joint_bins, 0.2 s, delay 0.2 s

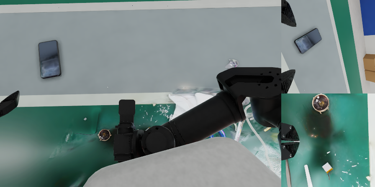R joints 106 -170 -64 -119 -152 -27 -74, 198 66 36, 1 -1 -100, 0 -100 1, 1. L joints 11 15 44 -132 -19 55 -80, 383 438 207, 76 -31 -57, -38 -93 1, 92. Camera 153 28 851, 30 0 -95, 0 -100 0

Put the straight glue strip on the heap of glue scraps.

122 136 128 129 126 142 132 0 128 128 128 128 128 128 128 255
